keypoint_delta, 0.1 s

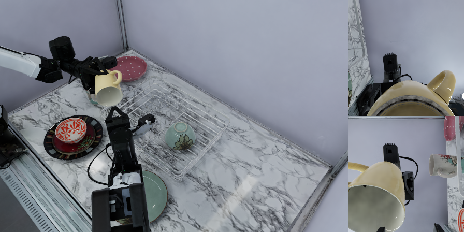R -180 623 584, -30 -2 95, 0 100 2, 43. L -221 581 692, 84 -1 -54, -2 -100 -1, 69. Camera 865, 0 73 68, 100 0 0

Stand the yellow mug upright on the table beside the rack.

R497496505498507501498498500 L501502501501543500499461499
